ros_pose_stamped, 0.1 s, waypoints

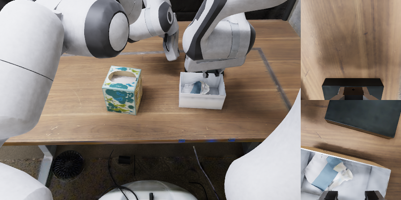R 495 -237 110, 1 0 -100, 13 -99 1, 29. L 671 -133 71, -6 -37 -93, 99 -14 -1, 0. Camera -127 -16 695, 66 0 -76, -2 -100 -2
right_pose: {position: {x: 0.4952, y: -0.2374, z: 0.1095}, orientation: {x: 0.998, y: 0.067, z: 0.007, w: 0.003}}
right_gripper: {position: 0.0295}
left_pose: {position: {x: 0.6707, y: -0.1330, z: 0.0712}, orientation: {x: 0.740, y: 0.646, z: -0.146, w: 0.120}}
left_gripper: {position: 0.0000}

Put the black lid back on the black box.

right_pose: {position: {x: 0.4850, y: -0.2400, z: 0.1133}, orientation: {x: 0.997, y: 0.073, z: -0.002, w: -0.001}}
right_gripper: {position: 0.0309}
left_pose: {position: {x: 0.6705, y: -0.1325, z: 0.0719}, orientation: {x: 0.739, y: 0.645, z: -0.148, w: 0.128}}
